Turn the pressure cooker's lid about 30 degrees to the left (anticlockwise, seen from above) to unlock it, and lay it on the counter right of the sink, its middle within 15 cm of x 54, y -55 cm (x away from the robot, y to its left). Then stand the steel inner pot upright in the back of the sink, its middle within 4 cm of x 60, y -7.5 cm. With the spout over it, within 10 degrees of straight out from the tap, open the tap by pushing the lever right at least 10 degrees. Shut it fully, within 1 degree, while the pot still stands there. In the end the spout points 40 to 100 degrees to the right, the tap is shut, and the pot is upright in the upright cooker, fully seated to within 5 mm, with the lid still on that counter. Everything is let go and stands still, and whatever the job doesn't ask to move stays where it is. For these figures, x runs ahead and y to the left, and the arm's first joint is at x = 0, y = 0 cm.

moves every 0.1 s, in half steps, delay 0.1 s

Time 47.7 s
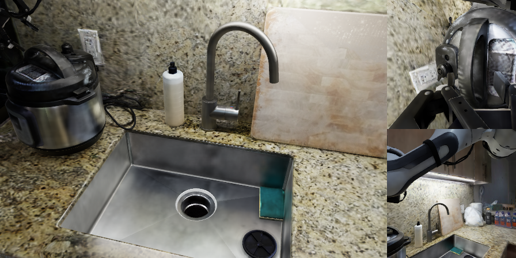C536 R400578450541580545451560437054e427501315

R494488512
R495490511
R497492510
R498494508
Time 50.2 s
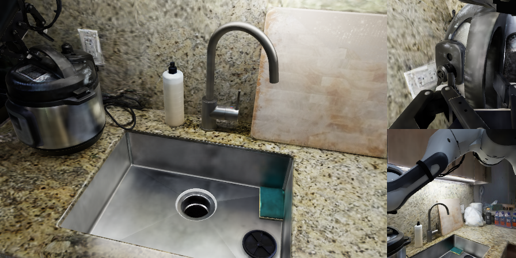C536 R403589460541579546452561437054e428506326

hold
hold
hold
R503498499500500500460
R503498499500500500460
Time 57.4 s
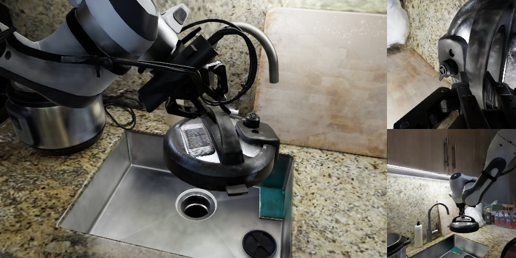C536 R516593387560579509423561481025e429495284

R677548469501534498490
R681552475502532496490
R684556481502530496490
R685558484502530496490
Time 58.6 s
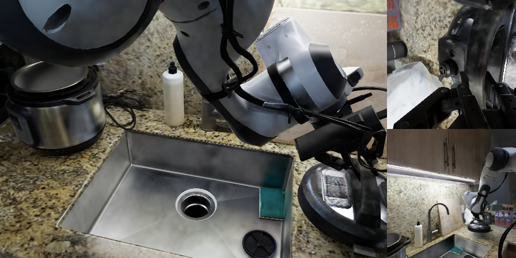C536 R589621373558580483422560516025e474512315

R543586504
R529572504
R522550500498500495490
R517532497496500494490
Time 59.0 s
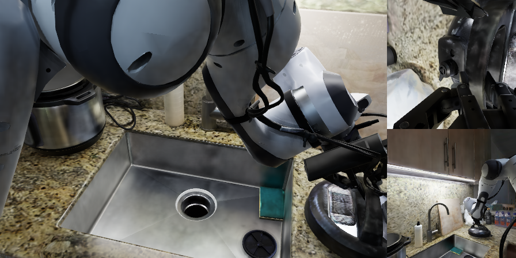C536 R593633374557581483421559518025e481519320

R511518496496500494490
R505516494
R503514495
R501514494
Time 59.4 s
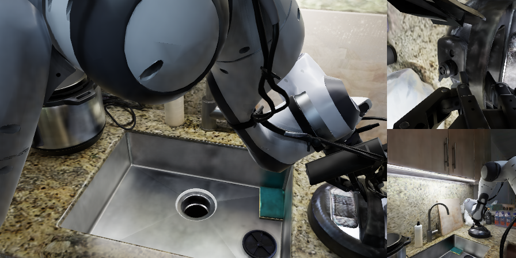C536 R595634374558580483422560519025e482521321

R501514494
R501514494
R501512494
R501512494
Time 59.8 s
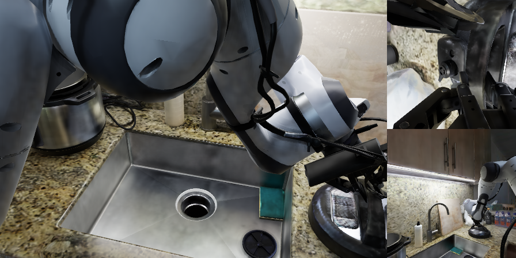C536 R595635374559579482423562518025e482521322

R499510493
R498510495
R498510495
R497510496
R497510496
R496508498
R496508498
R496508498
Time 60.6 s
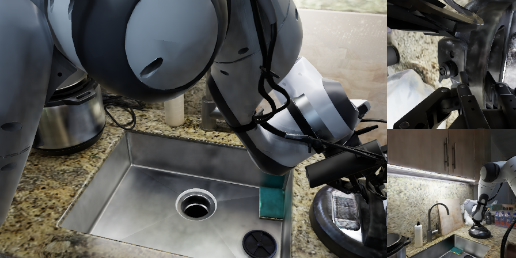C536 R595635374559578482424562518025e482521322

R496508498499500502516
R496508500499500502516
R482488504499500502516
R469462509499500502510
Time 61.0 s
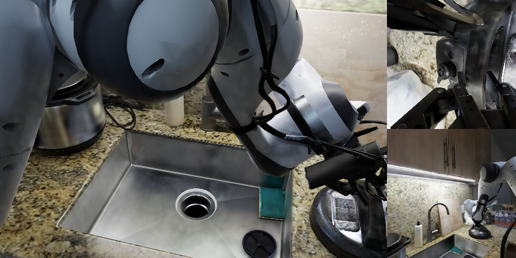C536 R595637373559579481423562517041e482521322

R437426518500498500500
R405402519497496501500
R360400512493492501500
R326406504489486504500
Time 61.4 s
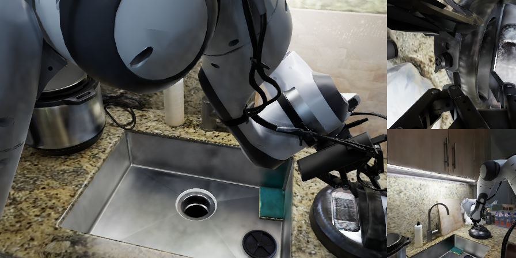C536 R590632378560578483423562515042e478518322

R302422492485482503500
R295432484483480503500
R295436479481476502500
R298438478480476499500
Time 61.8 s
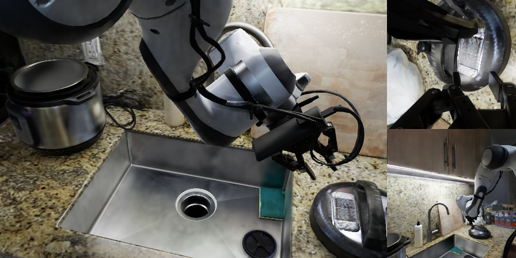C536 R565624383560579485421561504042e465508317

R303438481479472498500
R306436485479470498500
R310436489477468497500
R313436493477466497500
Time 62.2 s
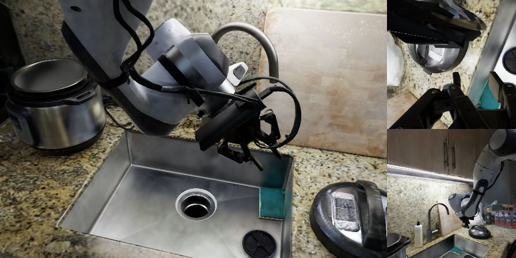C536 R537620386562578487421560486042e452501310

R317436499474464498500
R319438503473462500500
R326438508471460499500
R330440513471458499500
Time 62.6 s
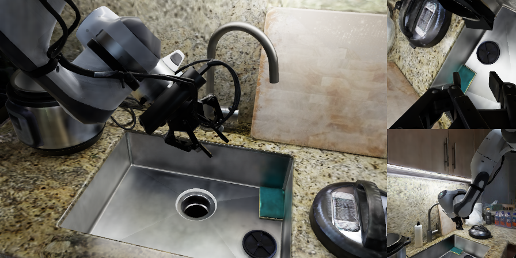C536 R506613392564576491427556461042e440497302

R334440519470456498500
R336442522468454497500
R339442526467454499500
R342440532467454499500
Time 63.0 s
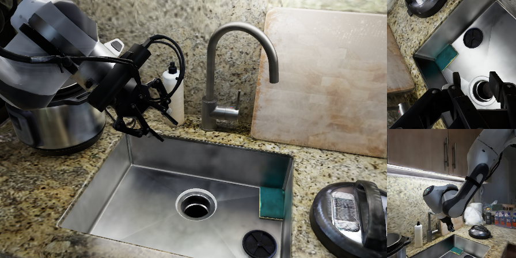C536 R480608399565575497441549436042e434496298

R344440538467454499500
R344440542467452499500
R343446544467452499500
R341450547464454500500
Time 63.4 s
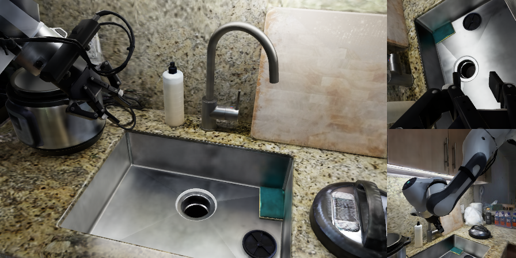C536 R455601407566575504461538416042e430496299

R342456550464454500500
R341458554464454500500
R340462558463454502500
R340464560463454502500
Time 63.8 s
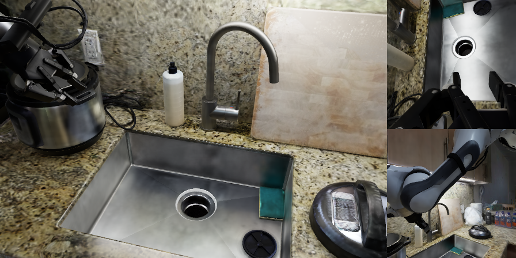C536 R433596415565576509482526405042e428498304

R351478568463456502500
R361492575463458502500
R391508577469464500500
R416518576473470500500
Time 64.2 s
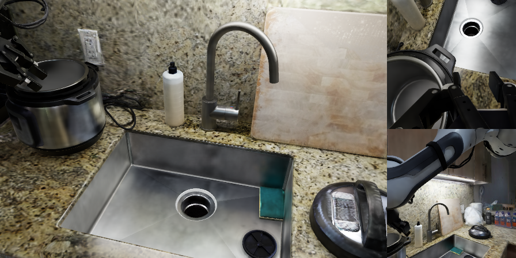C536 R408594426561578513509509401042e426502317

R449516561481480497500
R468510545486486497500
R481496524490492497500
R488482510495496497500
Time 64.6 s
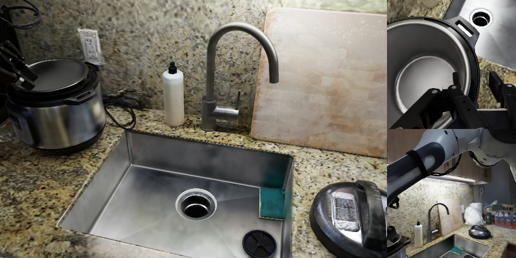C536 R402600435559580512518501402042e425508327

R493474501
R494470495
R495472493
R496474491
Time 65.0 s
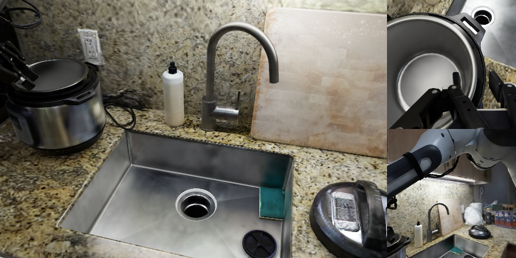C536 R402600436559580512519501402042e425509329

R497478492
R500484496
R504490497
R504494497
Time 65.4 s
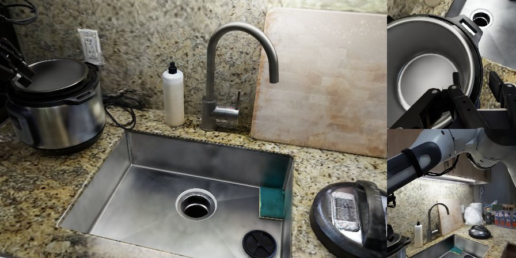C536 R401597435560579511519500402042e424509329

R504496497
R504496497
R504498497
R504500497
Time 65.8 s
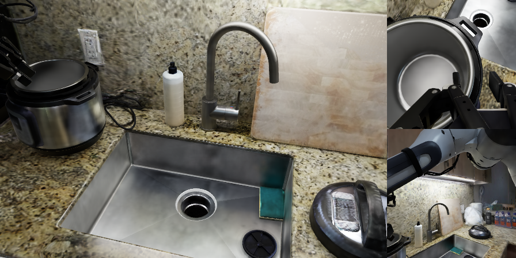C536 R401597435560579512519500402042e424509329

R504502497
R502502496
R504502497
R504502497
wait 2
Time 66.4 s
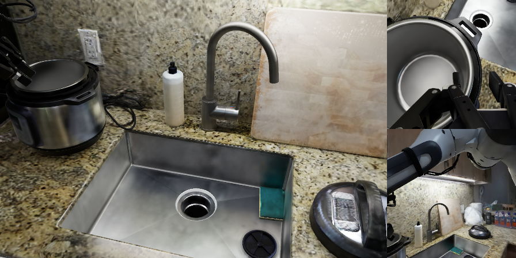C536 R401597435560579512519500402042e424509329

hold
hold
hold
hold
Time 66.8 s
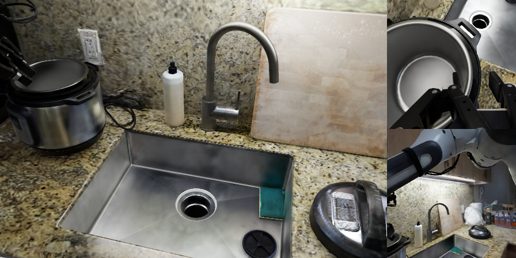C536 R402597434561579511519500402042e424508328

hold
R506512501500500500488
R514524503500500500488
R522536505502500501490
R528546507
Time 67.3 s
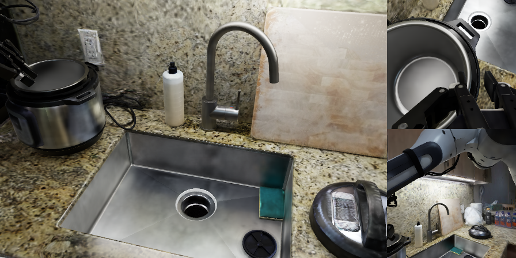C536 R403598434561578511519499402029e425508328

R527546509
R525542508
R520536510
R515532510
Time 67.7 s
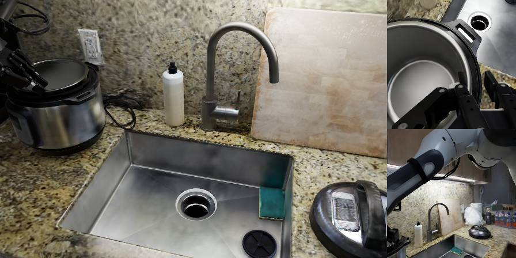C536 R408604434561578510519498402029e426508329

R510528512
R506528510
R503522508
R499518506
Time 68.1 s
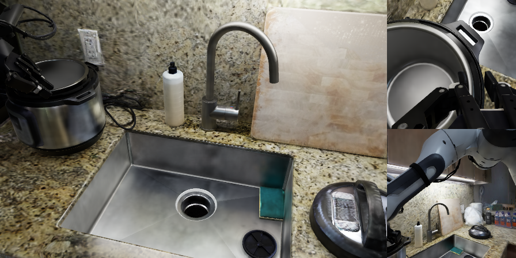C536 R410606435561578511520499402030e427508329

R497516505
R497516505
R497516505
R497514505
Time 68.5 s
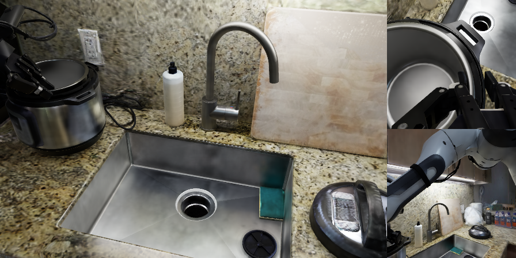C536 R410607435561578512520500402030e427509329

R497510505
R496508504
R496504504
R496500504
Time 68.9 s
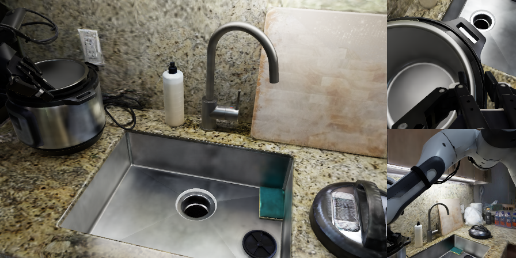C536 R411609435561579512519500402030e427509330

R497496505
R497494505
R498494504
R496494503
R497496501
hold
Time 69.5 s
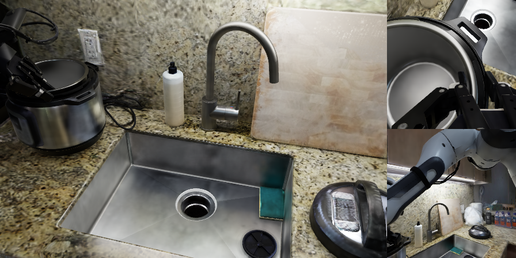C536 R410609436560579512519501402030e427509330

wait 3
R496496503
R490494506
R494500508
R498508508498498499500
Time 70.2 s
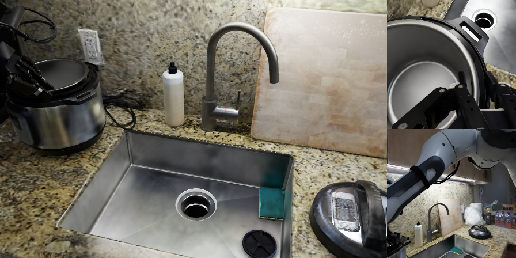C536 R409608436560579513519501402030e427509330

R508518506
R512522506
R513522505
R512518506
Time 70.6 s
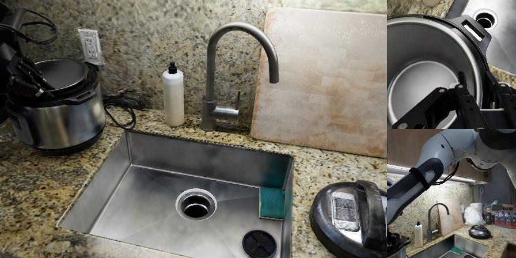C536 R410610437560579512519500402030e427510331

R509514505
R504508504
R504508502
R504508502
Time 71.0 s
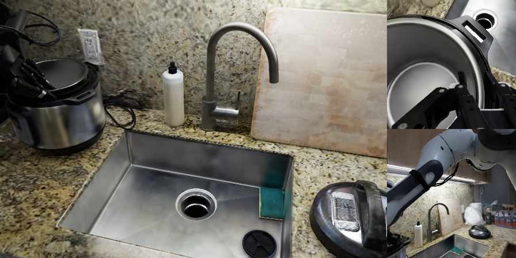C536 R411611437560579512519500402030e427510332

R504508502
R504508502
R502508501
R502508501
R501508498
R501508498
R501508498498500499470
R501508498498500499470
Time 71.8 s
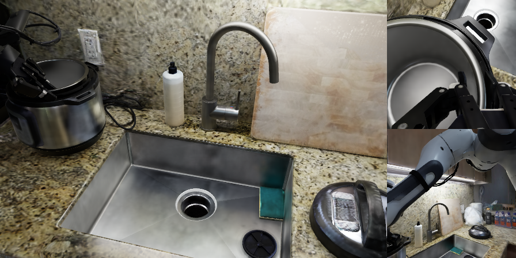C536 R411611438560579513520501402028e427510332

R501508498497500501473
R499508497497500501484
R498504495499500502487
R501498489499500502487
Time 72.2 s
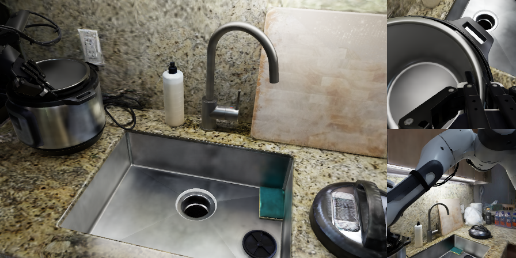C536 R411611437561578512520500402013e427510332

R501486485499500502487
R501474480
R501458480
R501442480
R503436481
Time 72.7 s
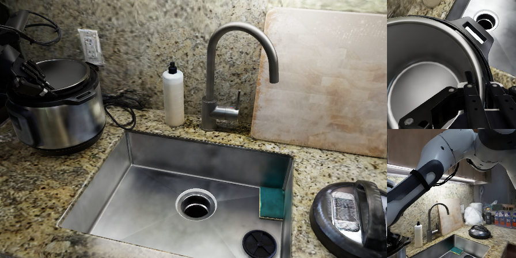C536 R411610437560579513520500402013e427510331

R503434481
R505440480
R507446481
R507450481
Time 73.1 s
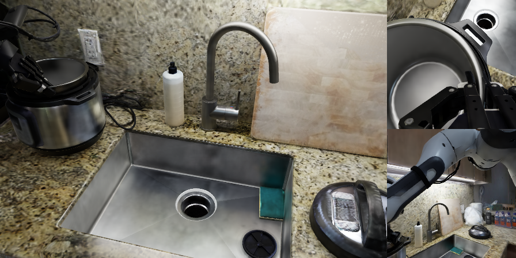C536 R411608437559579513520501402012e427509330

R507452481
R507452481
R507456481
R505468480
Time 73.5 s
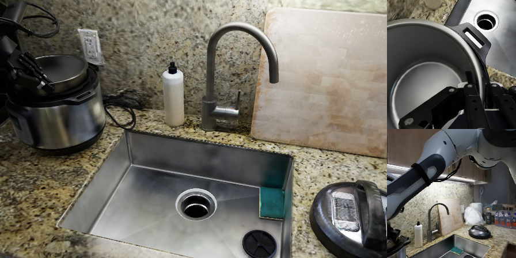C536 R411605437559580514521502402012e427508328

R505484480
R505494480496502496490
R505500482496502496490
R505502482496502496490
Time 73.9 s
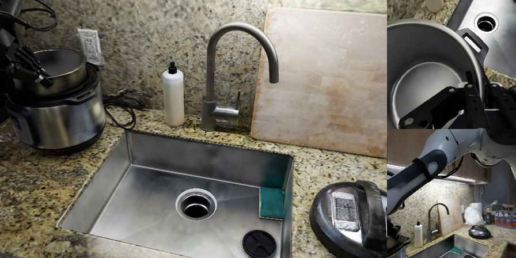C536 R411601437559580514521502402012e427507326

R505500482496502496490
R503492486507502499490
R501484489519502503490
R497468496540502509490
R496454504558500514490
R497424505554500512490
R500402504546498510490
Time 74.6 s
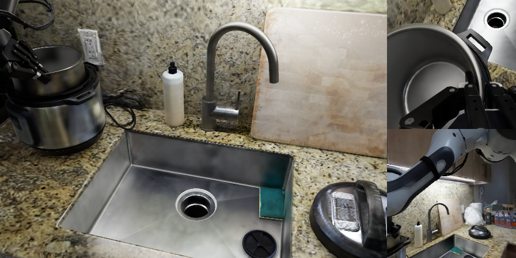C536 R410596438555579528519521404011e427503318

R499380506532498507490
R498368508522498505490
R528388489513504505490
R560408470510510503490
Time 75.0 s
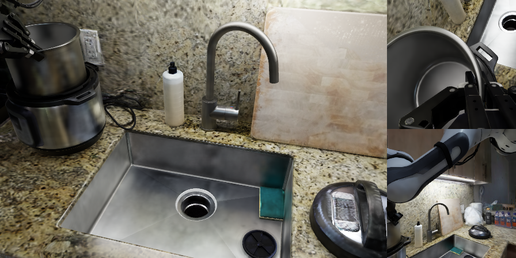C536 R410581437554576537518532407011e427499307

R603444447506516501490
R633472428506522501490
R646492415504524500490
R649500410506524501490
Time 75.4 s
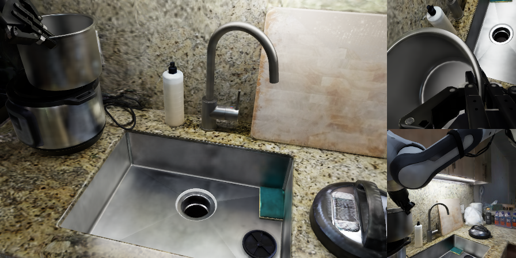C536 R425573429557576531509532406011e428496295

R646512415508522502490
R643524422510520503490
R637546433510518503490
R634564444510518503490
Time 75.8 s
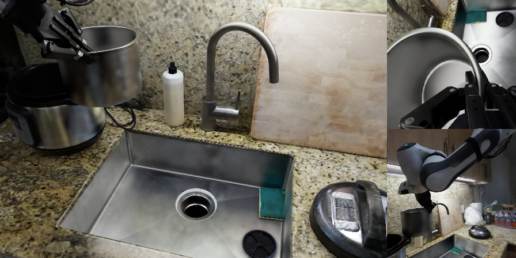C536 R452577412562576520493531405011e428495283

R627582457511518501490
R625594469512518499490
R617604481513516497490
R609610488512514499490
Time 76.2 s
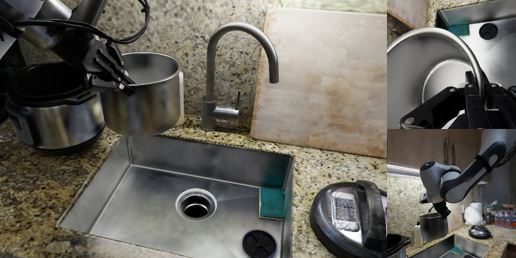C536 R471589402563576513483530406011e429496280

R598622498512514499490
R587630506511512501490
R571638516511510501490
R558646523510506503490
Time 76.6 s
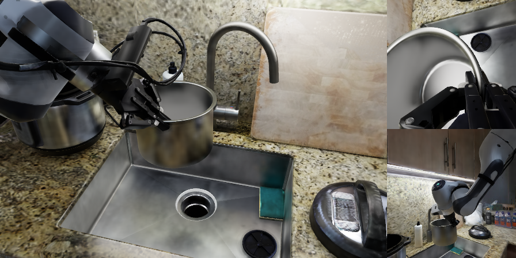C536 R489609395566575508475532409011e433496290

R540650532509504505490
R528654537509502505490
R515654546509500505490
R508656551509498505490
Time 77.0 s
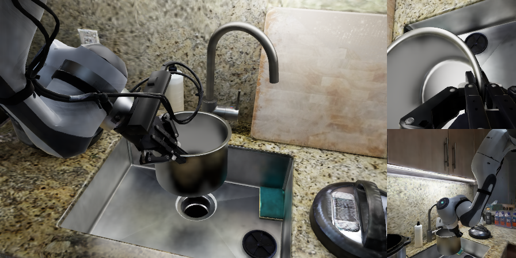C536 R495629393567574506472532409011e441498306

R501658555510498507490
R498660553510498507490
R497650550508498506490
R496638547508498506490
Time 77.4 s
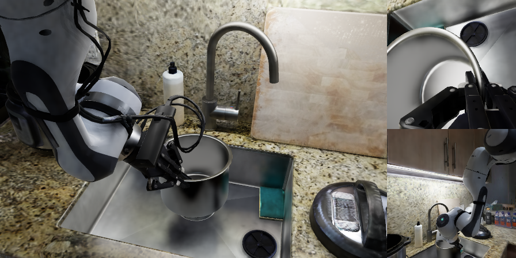C536 R496647394567574506472533410011e448504320

R494612544508498506490
R493590541507498504490
R493568537508496502490
R492552534508496502490
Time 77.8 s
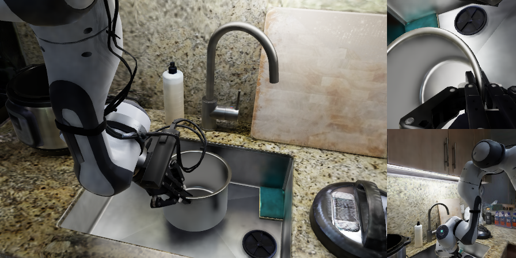C536 R496662396565575506471532410011e453512332

R492536529508496502490
R491526527508498502490
R490518524508498502490
R488518523506496501490
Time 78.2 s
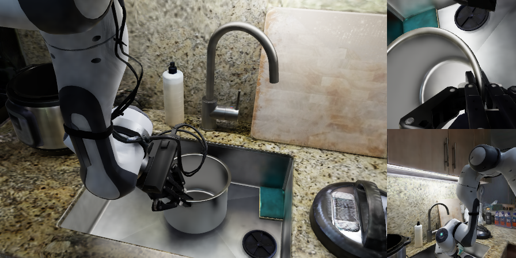C536 R497665397565575506471532410011e455515335

R487518521506496501490
R487518521506496501490
R489516517506498501490
R494514512
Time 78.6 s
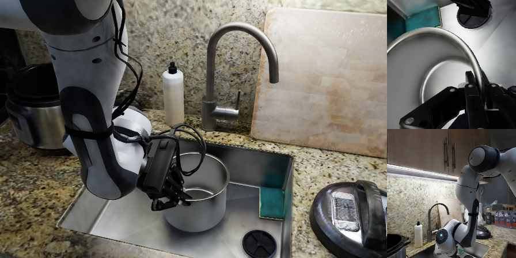C536 R496666399566575509472535410011e454516336

R497510505
R498508499
R499506497
R497506496
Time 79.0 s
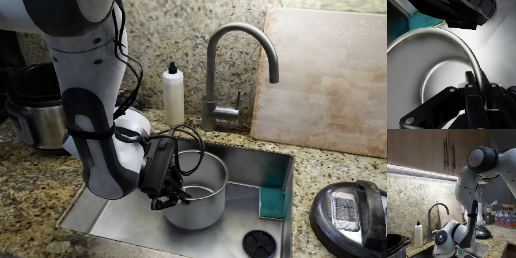C536 R496666401566575510472536411011e454516337

R497506496
R497506496
R497506496
R497504496499500502540
R497504496497500501540
R481486493497500501540
